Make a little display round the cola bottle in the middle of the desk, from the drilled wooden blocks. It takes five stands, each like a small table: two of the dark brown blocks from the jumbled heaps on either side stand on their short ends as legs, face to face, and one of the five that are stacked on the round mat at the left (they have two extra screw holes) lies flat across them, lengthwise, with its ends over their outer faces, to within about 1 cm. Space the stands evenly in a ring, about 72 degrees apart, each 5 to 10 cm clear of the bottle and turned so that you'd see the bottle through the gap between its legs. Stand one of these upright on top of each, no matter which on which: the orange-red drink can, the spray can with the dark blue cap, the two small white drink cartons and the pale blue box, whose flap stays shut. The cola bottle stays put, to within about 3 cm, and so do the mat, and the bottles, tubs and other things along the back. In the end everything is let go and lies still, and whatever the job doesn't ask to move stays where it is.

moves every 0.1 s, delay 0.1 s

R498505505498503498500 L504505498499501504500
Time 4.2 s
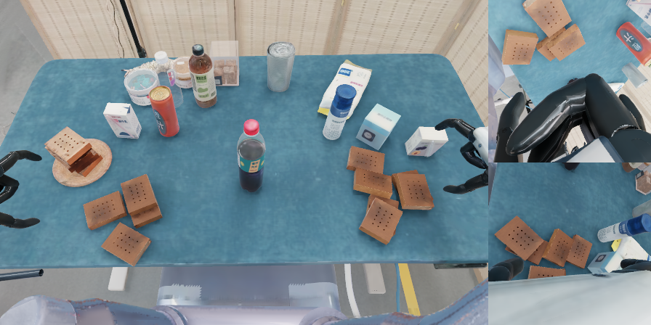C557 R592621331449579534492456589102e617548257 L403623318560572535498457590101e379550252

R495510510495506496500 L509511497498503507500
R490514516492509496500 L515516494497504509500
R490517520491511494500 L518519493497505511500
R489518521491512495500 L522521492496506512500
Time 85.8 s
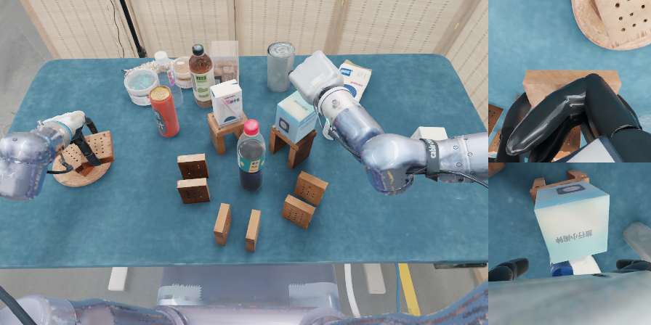C557 R537624376512595529449481584093e594566299 L412646358539592499472513595086e391549292

R520503505499507515500 L536490487497526499490
R519503505498506515500 L537490487498526498490
R519504505498506515500e512502486 L537492485498526498490
R520504506498506514500 L538492486498526498490
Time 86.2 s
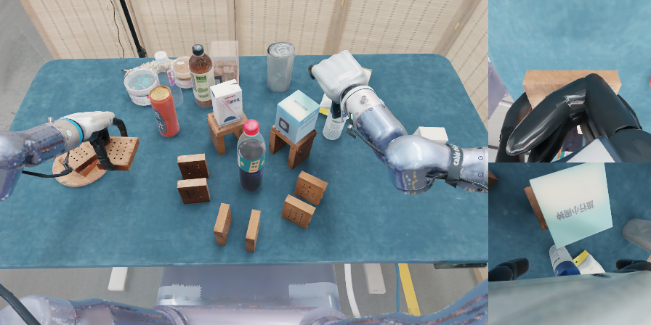C557 R545626378492596526463472589093e601569292 L428643352537591480509518598086e389542288

R519504506497506513500 L538493485499526498490
R518504507496506514500 L537494485500525498490
R517504507496506515475 L536495484500525498490
R518505507496507514475 L536495483500526498490
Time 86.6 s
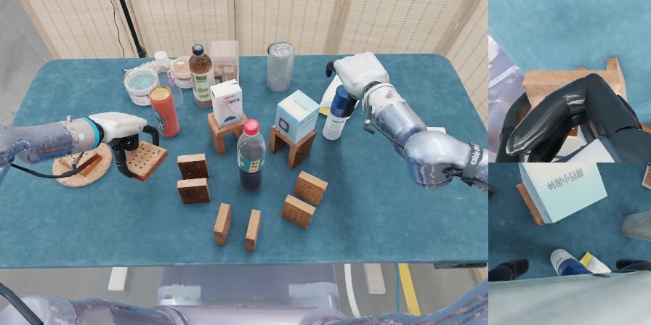C557 R552628380473593523477471593089e604570287 L443640345529589466544518588086e388541286

R517504507496507514490 L537497482501526497490
R515504507495507515500 L537498481501526497490
R516504507495507514500 L536499480501526497490
R515504507494507514500 L537499480501526496490
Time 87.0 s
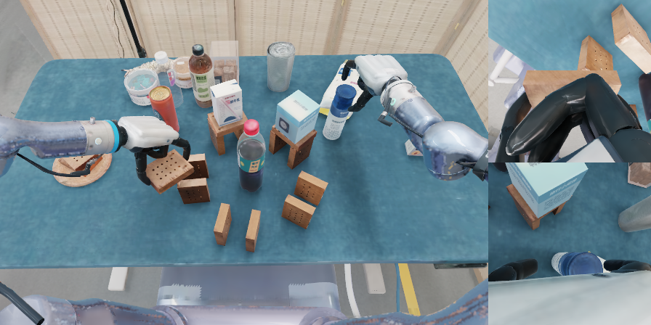C557 R560630384454586521495475597072e606571283 L459639336516589458578515561086e387547286

R514504506494507514500 L537499480501525496490
R513502505494508514500 L536500479501525496490
R511503502494508513500 L537499479501526495490e508531512
R508503501494508513500 L537500478501526495490e512532514
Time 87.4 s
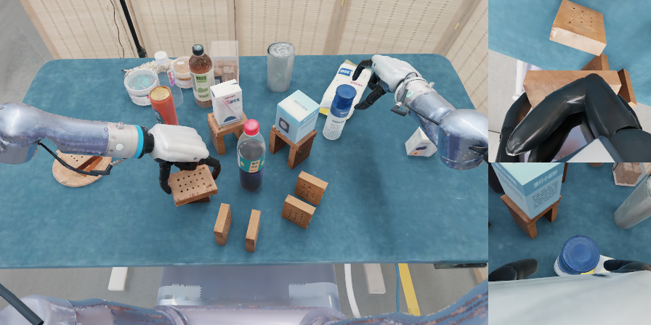C557 R566632385440577519511484598072e607570283 L473639328505589455595510530086e390556290

R504504499494508512500 L536501478502526495490
R503504499494508511500e500491505 L536501478501526495490
R501506498495506510500e499494504 L533503480501523496490
R502508497496505507500 L530505481501521496490
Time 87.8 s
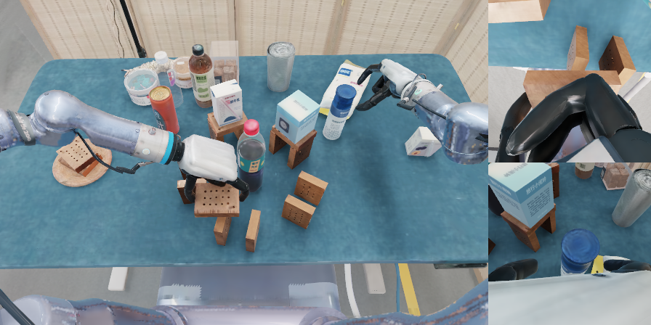C557 R567634385430569520522494597072e607569283 L485641321495591458600505498086e396566296

R500512497497503505500 L522511486500516497490
R499515498498502503500 L516515490500510498490
R499510499 L509509495500505499490
R499503500 L504502497
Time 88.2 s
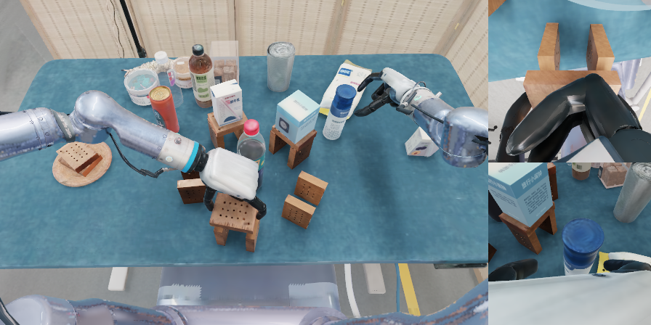C557 R568638384427565520527500596072e607570283 L492645316490591460598501479086e403572302

hold
hold
hold
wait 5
L500506500
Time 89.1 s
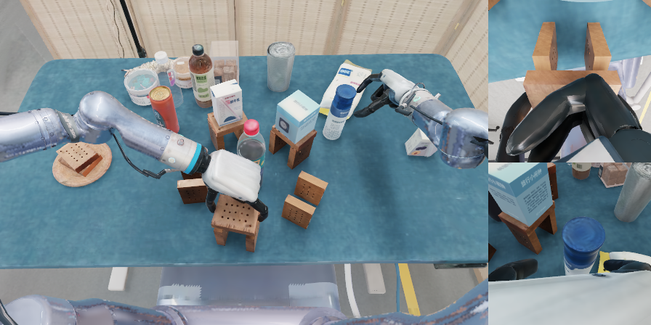C557 R567639384427565520527500596072e606571283 L493645316490591460597501477086e404573302

L500511500
L499512499
L498511498
L498509498
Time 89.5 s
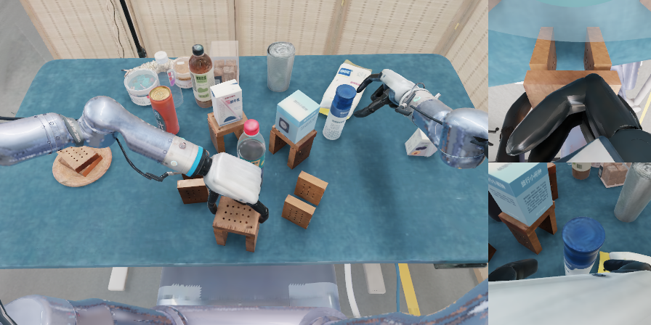C557 R567639384427565520527500596072e606571283 L493649316490591461597501477086e405575302

L498508498
L499505499500500500519
L499502499500500500519
L498501499500500500515
